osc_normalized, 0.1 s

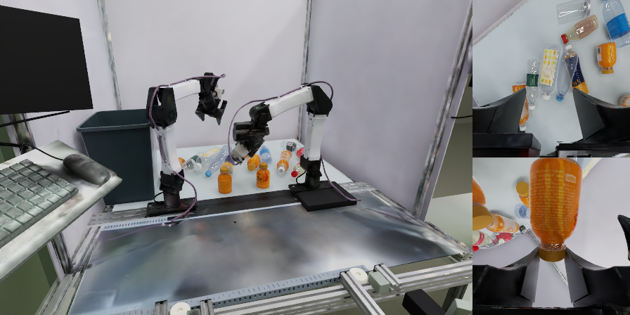R 140 -60 217, 79 6 -61, 40 70 59, 39. L 331 90 283, 69 -28 -66, -51 -84 -17, 81. Camera -994 251 608, 91 -19 -37, -22 -98 -2

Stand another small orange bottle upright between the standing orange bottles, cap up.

[-0.015, 0.019, 0.007, -0.076, -0.012, 0.077, 1.00, 0.002, -0.077, -0.047, -0.022, 0.002, -0.005, -0.88]
